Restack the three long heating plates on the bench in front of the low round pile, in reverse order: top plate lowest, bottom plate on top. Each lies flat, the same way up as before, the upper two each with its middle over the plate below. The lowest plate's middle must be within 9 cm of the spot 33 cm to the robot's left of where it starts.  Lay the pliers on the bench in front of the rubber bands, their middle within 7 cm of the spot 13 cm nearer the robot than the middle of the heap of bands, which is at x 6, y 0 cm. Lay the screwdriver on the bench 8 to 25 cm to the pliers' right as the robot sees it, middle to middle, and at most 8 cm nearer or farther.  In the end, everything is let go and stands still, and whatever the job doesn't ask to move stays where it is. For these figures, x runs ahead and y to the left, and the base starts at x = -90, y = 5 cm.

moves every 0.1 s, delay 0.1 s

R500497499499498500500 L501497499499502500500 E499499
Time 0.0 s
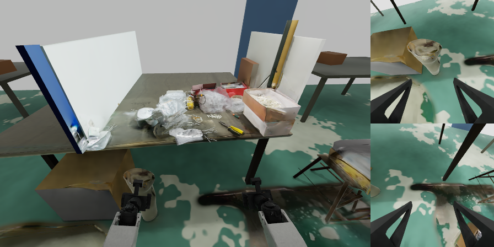C533 R582683369508561579599485502089e576651218 L433683365487562577599517503090e445651215 E500533

R499493499498497500500 L502492500498504500500
R500485497495494500500 L502485499496507500500
R500478496494491500500 L501478499496509500500
R501469496492487499500 L501471497494513501500
R503464496491486498500 L500468496492515501500
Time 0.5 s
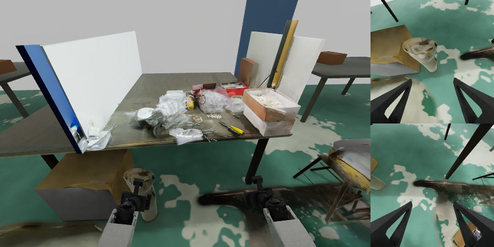C533 R582679367500567574598487512089e583650219 L435680363496568573598515491090e438650215 E500533

R504459496490485498500 L500462497492516502500
R505457496490484499500 L499459499492517502500
R502457490486480499495e651393541 L498461495492518502500e393428525
R506465487486483498495e634396537 L502471493490515501500e399425526
R509458481482479498500e642375546 L498465489487519502500e386405536
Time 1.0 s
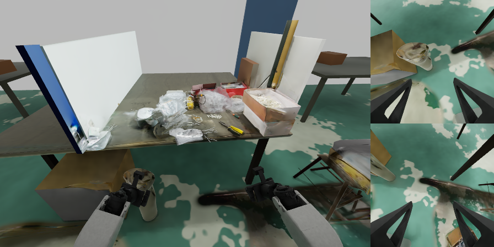C533 R579667367488572568595489529086e608642226 L438669362511574566595512470090e414642221 E500533

R512449476479476497500e645354555 L497457486484523503495e379386546
R515444471475473496500e644335561 L498450482481527503495e378370554
R516445466473473496500e635328561 L498448477479530504500e383359558
R521446461472473495500e624324558 L495446472477532504500e390351560
R529447458473479494500e613325550 L491447469476531505500e400350557
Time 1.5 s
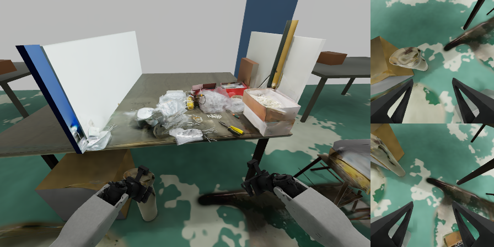C533 R571658368475575561588492546085e629627237 L445662363522578559588509454084e392628231 E500533

R537455459475485494500e598337539 L483453470478526505500e415362546
R541457456476490494500e586348528 L480455467478524505500e427369540
R546464458478494494500e575361519 L474462469481519505500e438382530
R545463457481499495500e565373510 L477460467483518507500e446386526
R543461457483503495500e556383504 L481457465485517508500e452389524
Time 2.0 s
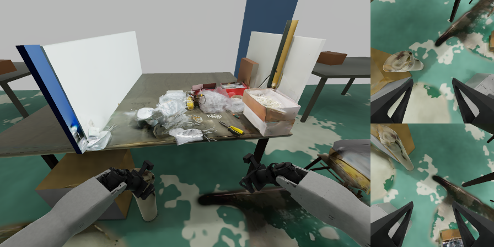C533 R566649365468581550580495560085e645607249 L449654360532584545577505436084e376609243 E500533

R537460458485506496500e548395499 L487456464486516508500e458391523
R531460459487509496500e539408495 L494454461487516509500e463391523
R523461460489510497500e531422493 L499454457488516510500e467391524
R516462462491511497500e524434491 L503454454489517510500e471389525
R507464466494510498500e517448492 L507454451489517511500e474388526
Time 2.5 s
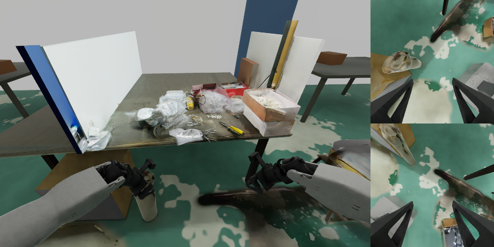C533 R570641357472587541582499557085e656588253 L452648356532588535568504427084e368593250 E500533

R499469475497508498500e510466495 L510457449490518511500e477390528
R491476482499505499500 L515460445490518512500e481390531
R487481488500504500500 L518460441490519513500e484388533
R486487485499504500500 L521458439490520513500e487384536
R490493490e500487502 L516460444491517513500e489392531
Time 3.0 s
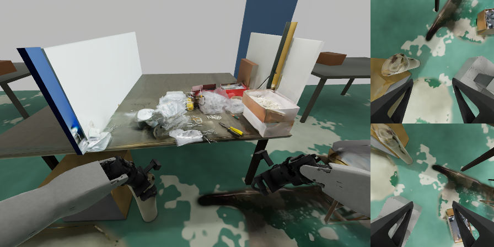C534 R577635346480589541590499544085e667581250 L464648350533590529560504420084e372586255 E500533

R489492490499501501500e500485504 L518459441491518513500e492388533
R490486490500503500500e500484504 L520458437491519514500e495387535
R494483497 L515461442492517514500e495394530
R491486492500501500500 L518460440492518514500e498397530
R489491486498502500500 L520464440493519513500e502403530
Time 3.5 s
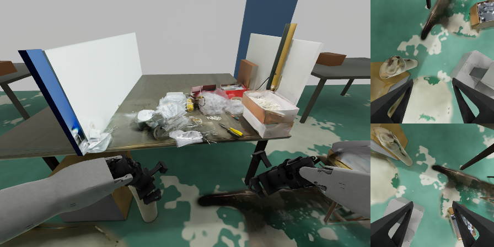C533 R571629338483588543592499540085e664575247 L468641340532592523552503415084e370572258 E500533

R491493488e498471504 L517471444493516514500e504409529
R489488488499502501500e498466506 L520474445493517514500e507418529
R490481490500503500500 L524479447495518511500e510429529
R494478498 L521486455495515512500e512442528
R489483491499501500500 L523488461496515508500e514453526
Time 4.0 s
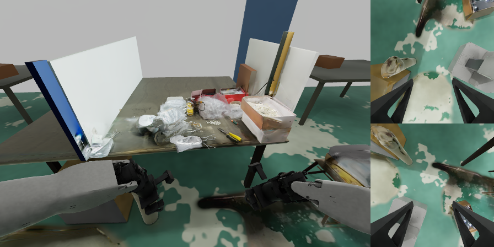C534 R567643335485589542594499534085e663582250 L472648331527595515541502409084e370568265 E500533

R493490492 L518488476497509508500e513465521
R491491488498502500500e496471506 L519481488500507502500
R494493491e497470505 L511486492500504502500
R497491496e497470504 L504493494499501504500e508481508
R494482498501502500500 L510492488498503503500e511478510
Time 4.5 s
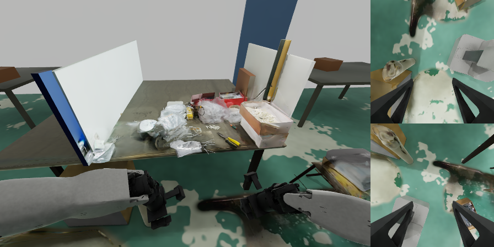C534 R564652330486591540595500531085e661583251 L478654323522597510529503404084e374566274 E500533

R495485498 L511489489498503504500e512476511
R491487491499502500500 L516486486498506502500e513476512
R494493490 L511488489498504504500e513476510
R492490488498502500500 L514486488499505502500e514477510
R495492492 L511488489498503504500e513477509
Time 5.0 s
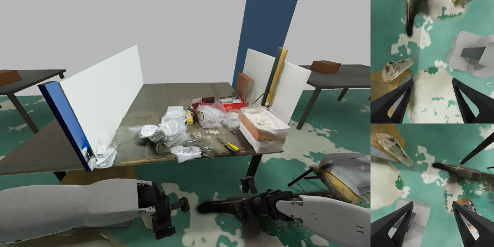C534 R559659331487590543596500529085e658587256 L480665320519598507525502403084e376573277 E500533

R493491491499501500500 L514486486499505502500e514477510
R496494493e493473501 L511488489499504502500e514478508
R497495494e493473500 L507490493499502504500e513478507
R497492495499501499500 L510489492498503503500e515478508
R497490498 L509490492499502504500e514479507
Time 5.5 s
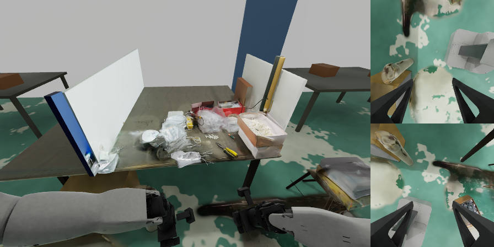C534 R558669327488590541596500527085e656590256 L484674315517598505520501402084e381578278 E500533

R496492495 L509490492499502503500
R498496495e494481498 L510489489498503504500e511483505
R500498495 L511488489499505501500
R500498495 L510488491499503503500
R499498497e493479498 L508491492499502503500e513483504
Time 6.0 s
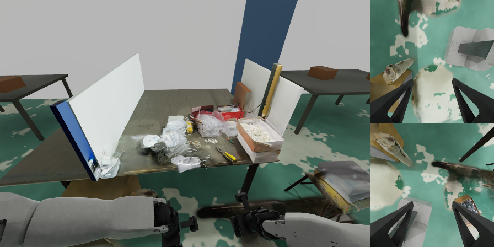C534 R557678330490590541597500525085e653593260 L487682316514599504515501401084e385583284 E500533

Re491478498 L509491491499502504500e515481504
R500498498 L509490492499502503500e512484503
Re492484496 L509489492499502503500e512483503
R500501498 L509489492499503502500
R500504497 L509489491499503502500
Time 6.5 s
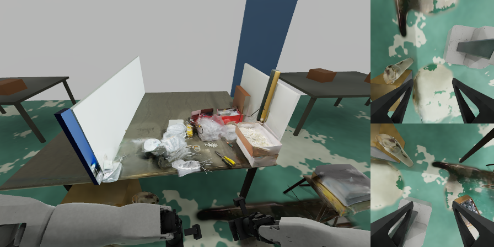C534 R557692327490590542597499525085e651603256 L489697311512599502512501401084e389595283 E500533

R500506498 L508492493499502502500
R500503501 L506493494
L505493495
L503495498
R501505500 L503496498
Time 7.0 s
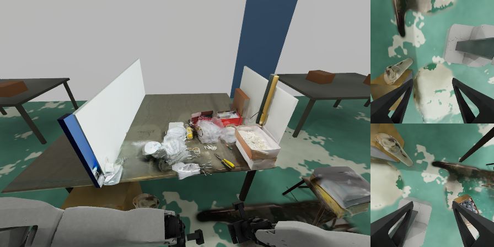C534 R559698320489590541596499526085e652605251 L493702301510599501512500401084e395598274 E500533

R500504500 L503496499
R500502501 L502496498
L502497499
L501498499
L501498499
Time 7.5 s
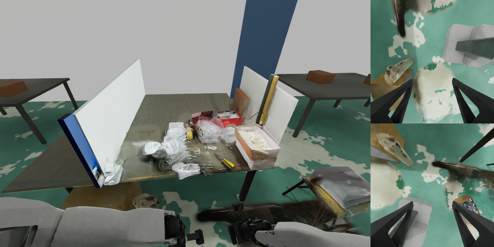C534 R559700320489590541596500527085e651606251 L493702301510599501511500401084e395598274 E500533

L501498499
L501498500
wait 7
B505499500
B510499500
B515498500
R500498500 B518498500
R501498500 B519497500
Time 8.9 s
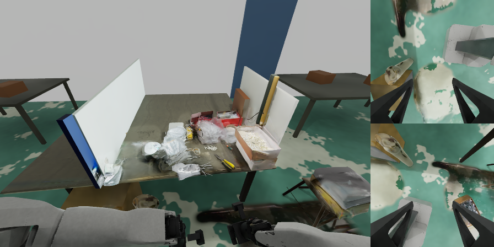C534 R562696330490590542597500524085e653602258 L497698313510599501509500400084e398594288 E500533

R501498501 B519497500
R500498500 B519497500
B520497500
R501498500 B520497500
B520497500
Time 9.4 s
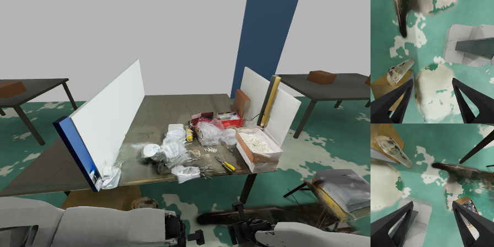C534 R555701327490590542597500525085e646607255 L489702309510599501510500400084e390599283 E500533

B520497500
B519497500
B519497500
B519497500
B519497500
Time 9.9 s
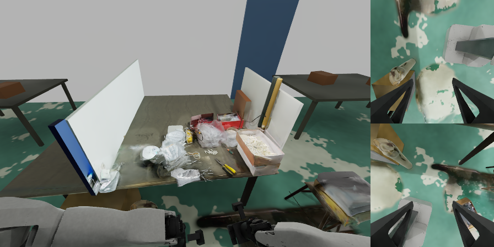C534 R558698328489590542597500526085e650604257 L493700310510599501510500401084e394596284 E500533

B520497500
B520497500
B520497500
B520497500
B519497500
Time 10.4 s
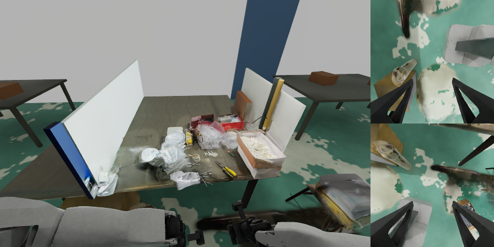C533 R561701327489590542597500526085e653607256 L496703308510599501510500401084e397599283 E500533

B519497500
B519496500
B519496500
B520496500
B520497500
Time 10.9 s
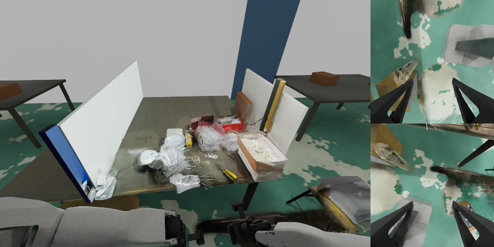C534 R559700330489590542597500526085e651606260 L494702312510599501510500401084e395598286 E500533

B520497500
B520497500
B520497500
B519497500
B519497500
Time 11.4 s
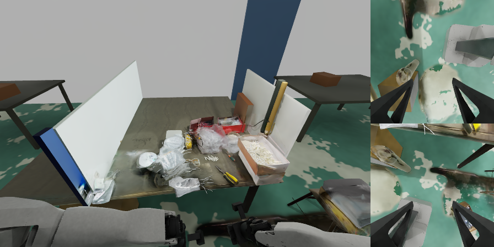C534 R559699327489590542597500526085e651605257 L494701309510599501510500401084e395597283 E500533

B519497500
B519497500
B520497500
B520497500
B520497500
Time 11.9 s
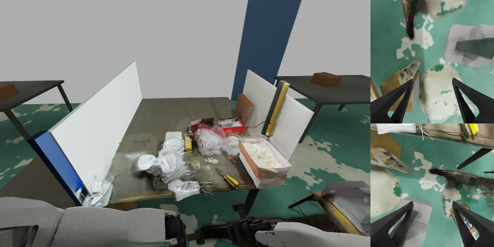C534 R560699327489590541597500526085e653605257 L495701308510599501511500401084e396597282 E500533

B520497500
B519497500
B519497500
B519497500
B519497500
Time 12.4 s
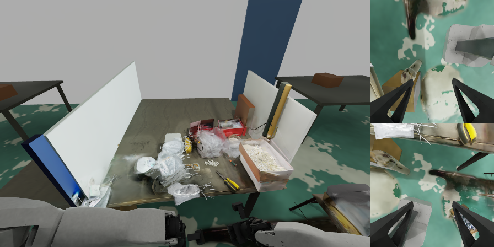C534 R559697327489590541596500526085e651603257 L494699308510599501511500401084e395595282 E500533

B520497500
B520497500
B520496500
B520496500
B519496500
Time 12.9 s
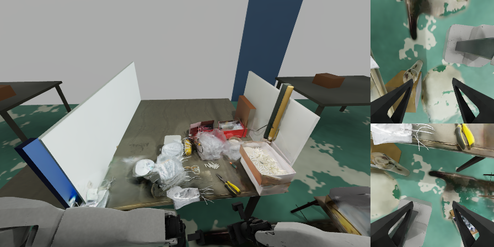C534 R563697328489590542597500526085e655603257 L498698309510599501510500401084e399595283 E500533

B519497500
B519497500
B519497500
B520497500
B520497500
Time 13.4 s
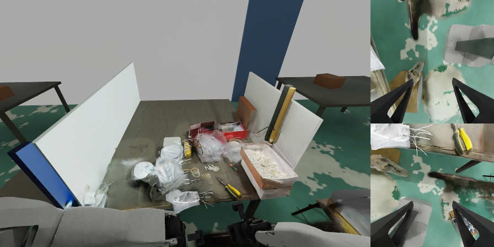C534 R559697326490590542597500525085e650603255 L494699308510599501509500400084e395595283 E500533

B520497500
B520497500
B519497500
B519497500
B519497500
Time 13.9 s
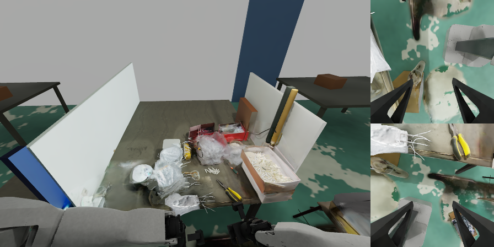C534 R557697325489590542597500525085e649603254 L492699307510599501510500400084e393595282 E500533

B519497500
B520497500
B520497500
B520497500
B520497500
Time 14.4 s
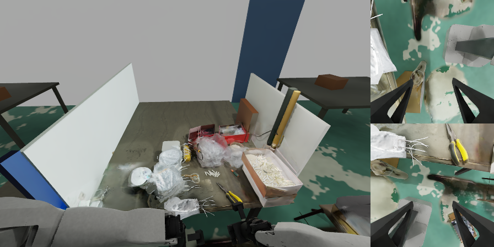C534 R557698327489590541596500527085e649604257 L492700307510599501511500401084e393596280 E500533

B519497500
B519497500
B519497500
B519497500
B520497500
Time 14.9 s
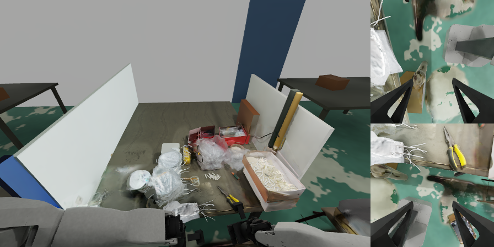C533 R558696328490590542597500525085e649602257 L493698310510599501509500400084e393594285 E500533

B520496500
B520496500
B520496500
B520497500
B519497500
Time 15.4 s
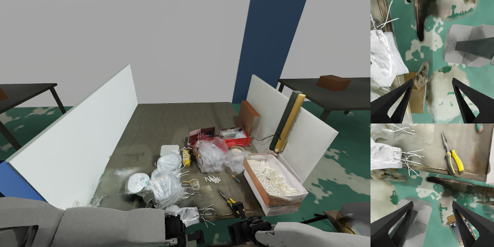C535 R557700325489590542597500526085e649606254 L492702306510599501510500400084e393598281 E500533

B519497500
B519497500
B519497500
B520497500
B520497500
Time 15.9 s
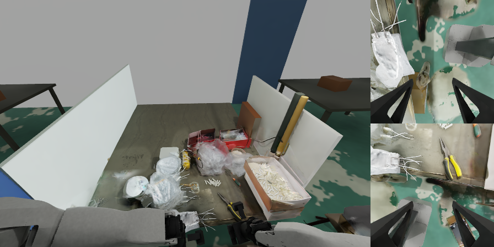C534 R556697326490590542597500525085e648603254 L491699308510599501509500400084e392595283 E500533

B520497500
B520497500
B519497500
B519497500
B519497500
